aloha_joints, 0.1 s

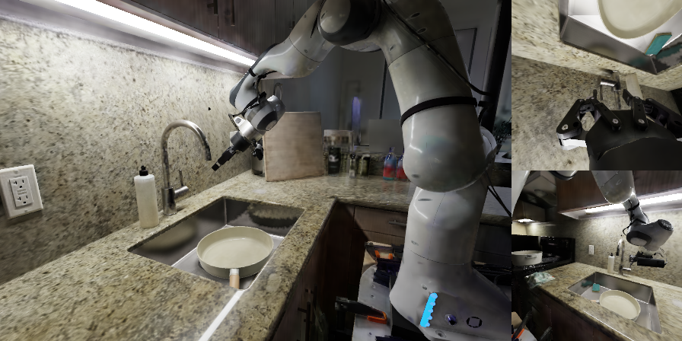R joints -21 21 -3 -110 72 145 -103, 689 -225 171, 66 27 -70, -39 92 -1, 64. Camera 122 563 384, 43 -87 -23, -90 -44 -1
[-0.375, 0.366, -0.047, -1.919, 1.256, 2.528, -1.792, 0.71]

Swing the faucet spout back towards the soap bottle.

[-0.334, 0.031, -0.038, -2.295, 1.239, 2.667, -1.701, 0.71]
